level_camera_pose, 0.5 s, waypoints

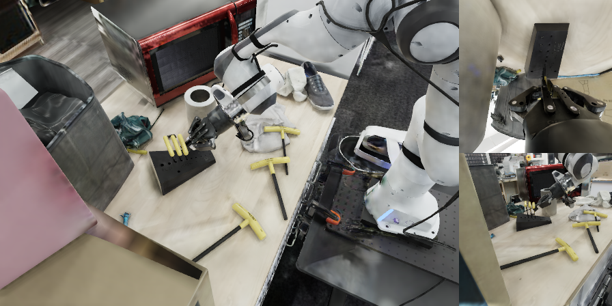R -128 737 600, -76 56 -32, 38 -1 -92, 6. Camera 824, 0 79 62, 100 0 0
R468684400424556468538499408006

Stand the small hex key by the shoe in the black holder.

R468684400423556468538499408025
